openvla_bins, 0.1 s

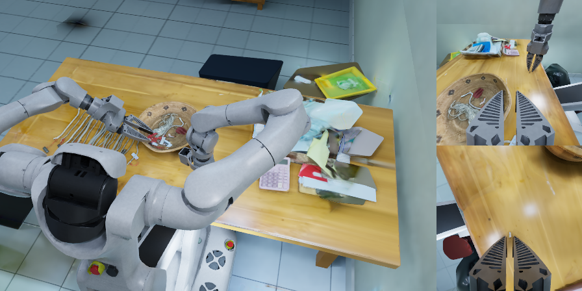R -52 175 1275, 0 60 80, 56 -66 50, 16. L -275 -38 1286, 79 46 41, -16 79 -59, 31. Camera 1150, -1 -60 -80

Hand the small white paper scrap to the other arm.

128 129 130 128 128 128 34 128 128 128 128 128 128 69
